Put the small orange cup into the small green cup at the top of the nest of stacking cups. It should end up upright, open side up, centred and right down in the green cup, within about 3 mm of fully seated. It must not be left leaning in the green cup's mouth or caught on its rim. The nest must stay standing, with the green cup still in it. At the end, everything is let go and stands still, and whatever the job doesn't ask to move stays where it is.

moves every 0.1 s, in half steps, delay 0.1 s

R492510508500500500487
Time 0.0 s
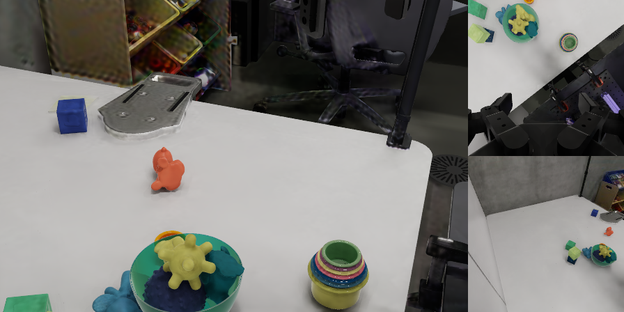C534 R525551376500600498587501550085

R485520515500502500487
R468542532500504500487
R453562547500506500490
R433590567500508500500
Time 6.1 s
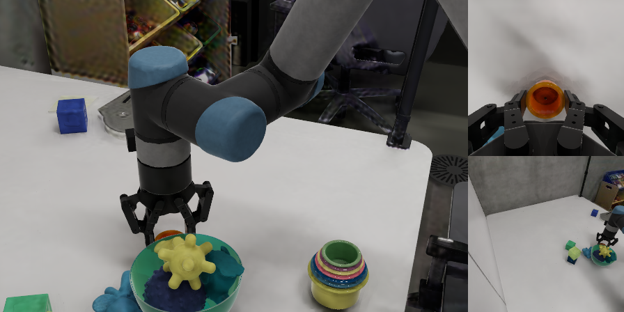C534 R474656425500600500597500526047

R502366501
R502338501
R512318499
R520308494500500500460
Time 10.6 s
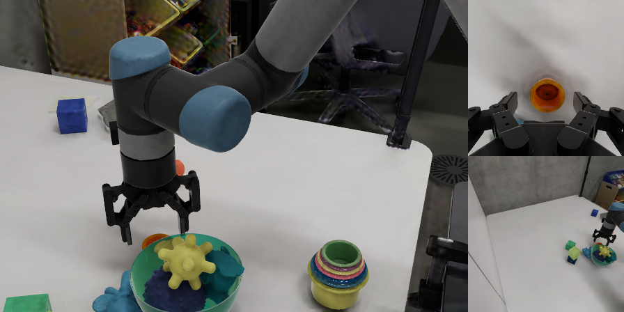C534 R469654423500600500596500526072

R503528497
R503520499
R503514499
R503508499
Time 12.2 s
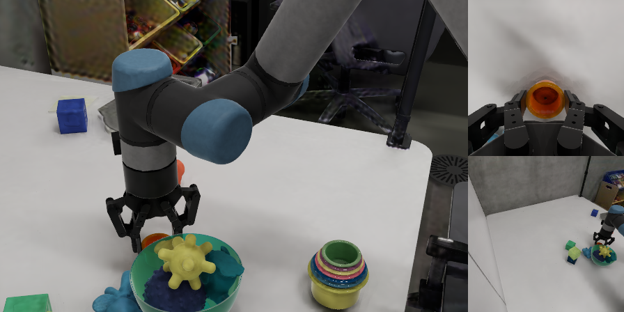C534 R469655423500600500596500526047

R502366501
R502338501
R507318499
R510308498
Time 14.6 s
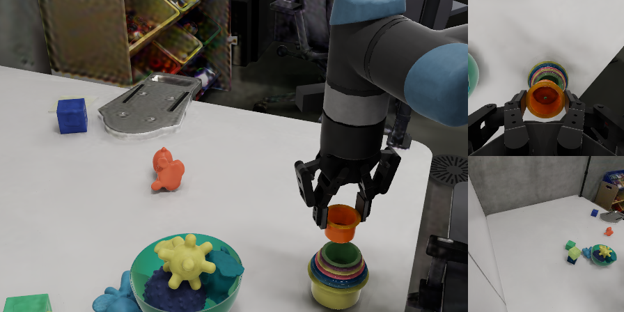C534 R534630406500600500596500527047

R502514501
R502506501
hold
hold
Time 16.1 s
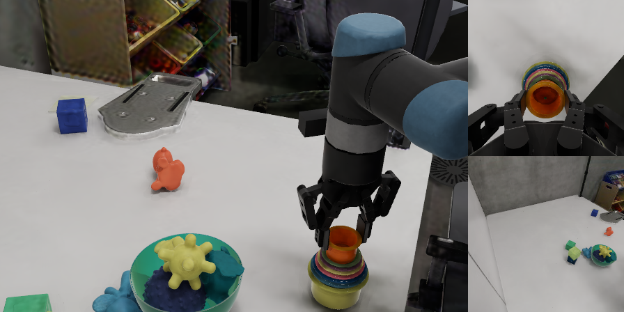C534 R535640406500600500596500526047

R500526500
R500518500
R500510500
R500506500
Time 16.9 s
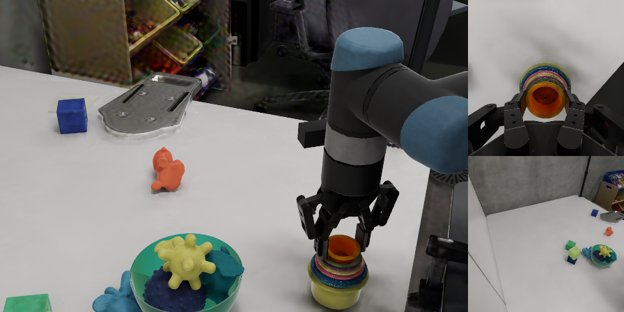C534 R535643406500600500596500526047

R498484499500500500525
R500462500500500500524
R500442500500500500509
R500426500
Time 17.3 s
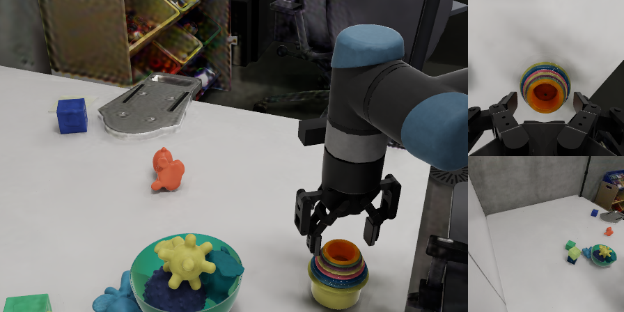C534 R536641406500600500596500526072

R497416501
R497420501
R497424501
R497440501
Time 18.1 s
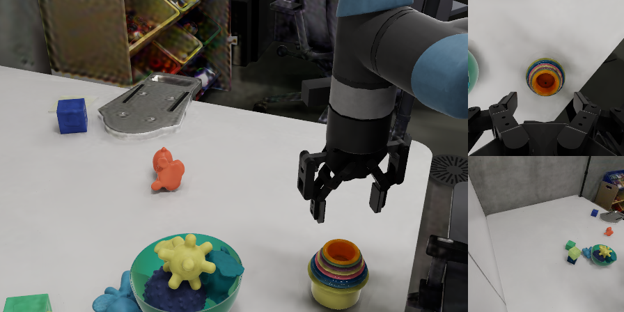C534 R536627405500600500597500526072

R497492503
R497494503
R497496503
R497496501
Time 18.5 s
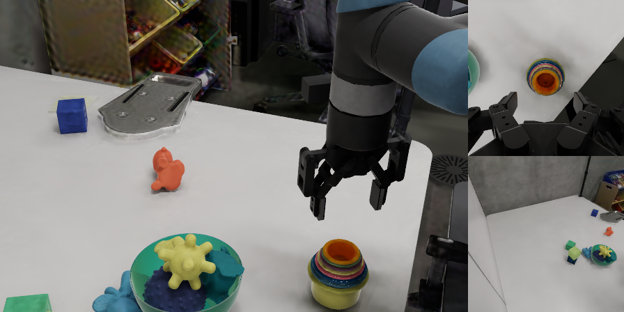C534 R536626406500600500597500526072

R499496502
hold
hold
hold
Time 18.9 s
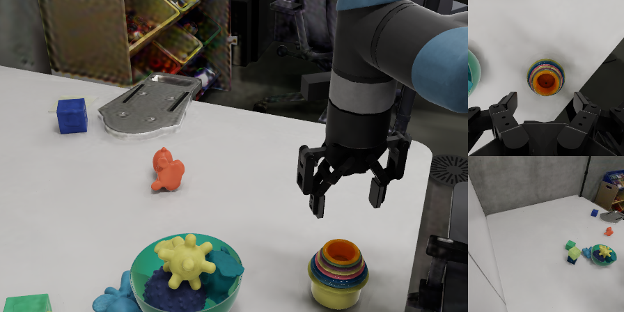C534 R535625406500600500597500526072

hold
hold
hold
hold
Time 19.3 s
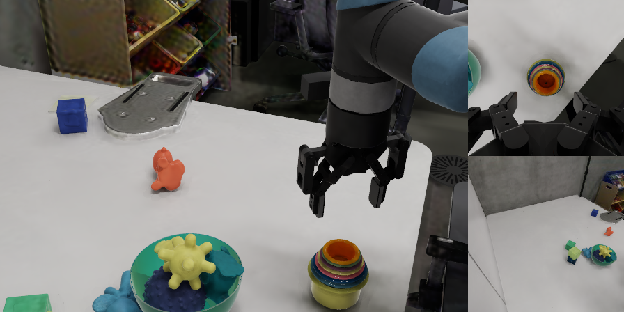C534 R535625406500600500596500526072

hold
hold
hold
hold
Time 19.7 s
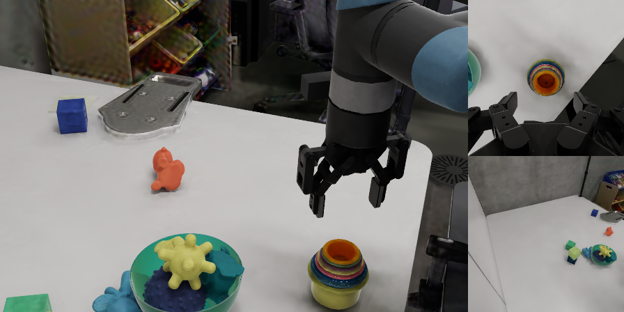C534 R535625406500600500596500526072

hold
hold
hold
hold
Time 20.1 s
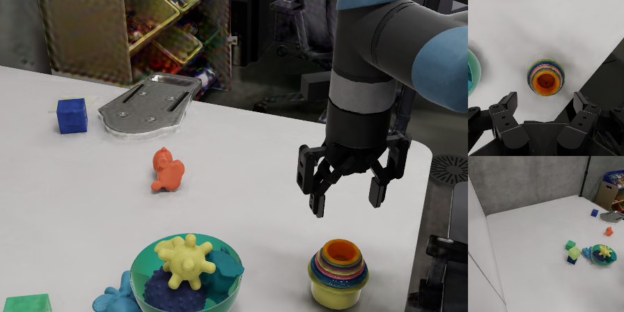C534 R535625406500600500596500526072

done
